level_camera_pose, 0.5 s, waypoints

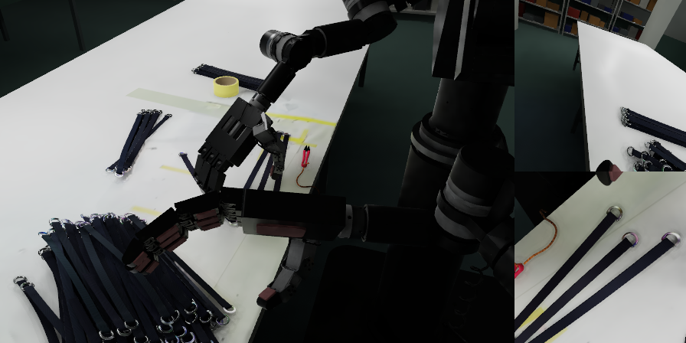R 7 625 878, 28 64 -72, -62 69 37, 104, tips -35 85 167, 34 195 215, 32 218 187, 29 241 160. L -20 495 410, -54 82 20, 75 35 57, 122, tips -34 -91 164, 69 -223 214, 65 -250 188, 62 -267 155. Camera 704, 0 57 82, 100 0 0
R502656469528564428438569537104t500500500i500500500m500500500r500500500 L495624352446582520575535557122t500500500i500500500m500500500r500500500

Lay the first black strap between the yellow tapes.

R501656472548563439430570517104 Lr499500500
